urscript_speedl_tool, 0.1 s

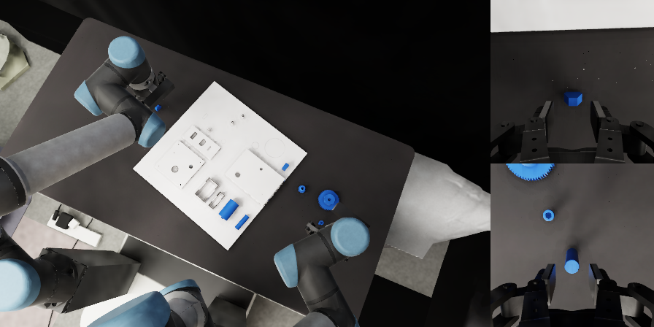R 211 1045 40, 0 100 0, 77 0 -64, 32. L -277 1070 466, 0 100 1, -66 0 -75, 35. Camera 1130, 0 97 24, 100 0 0

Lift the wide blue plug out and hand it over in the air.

speedl(in_tool([0.107, -0.098, 0.033, -0.13, 0.34, -0.02]), a=5) # right
rq_move(158) # right
speedl(in_tool([0.000, 0.000, 0.000, 0.00, 0.00, 0.00]), a=5) # left
rq_move(150) # left
